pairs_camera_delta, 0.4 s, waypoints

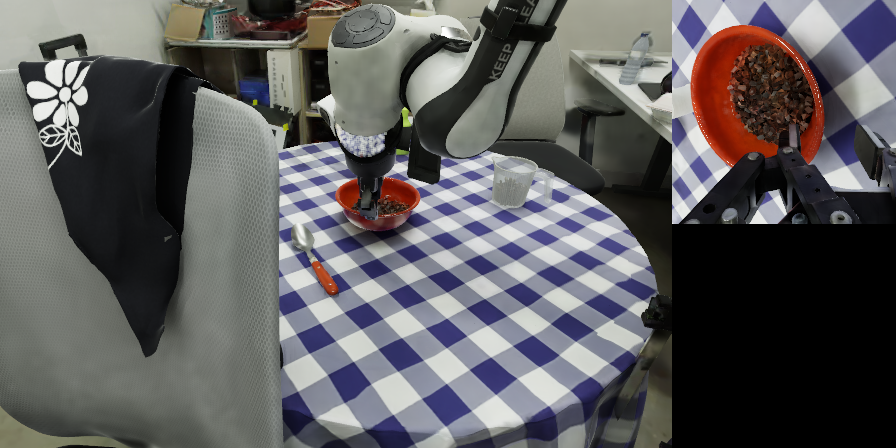R 64 -36 759, 11 52 85, -17 85 -50, 45. Camera 462, -1 -85 -53

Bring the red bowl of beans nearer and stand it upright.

position x=+4 y=+30 z=+49 rotation rx=-0.3 ry=+0.0 rz=+0.2 grip=+1
